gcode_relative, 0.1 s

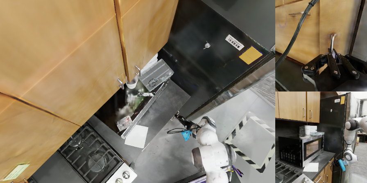R 573 -89 -93, 80 36 -49, 44 21 87, 10. Camera 437 300 1589, 26 -10 -96, -37 -93 0

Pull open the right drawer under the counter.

G91 G1 X-11.9 Y-5.4 Z0.2 A-0.7 B1.3 C0.0 S0.0
